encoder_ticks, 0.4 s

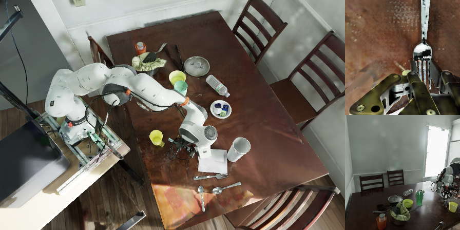R joints -45 57 -19 -78 23 119 2, 347 -577 17, -6 20 -98, 95 30 0, 25. Camera -47 -800 1296, 33 32 -89, 71 -71 1
1533,2700,1827,1164,2314,3402,2066,25

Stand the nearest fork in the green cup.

1542,2684,1820,1151,2311,3397,2072,0
